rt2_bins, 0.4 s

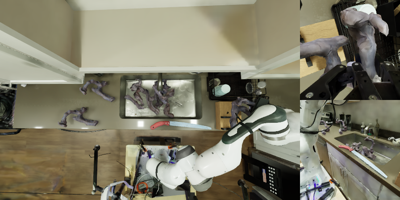R 509 -513 314, 38 5 -92, 91 -20 36, 26. Camera 420 54 1150, 9 6 -99, 5 -100 -6

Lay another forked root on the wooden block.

0 128 128 107 128 128 128 255
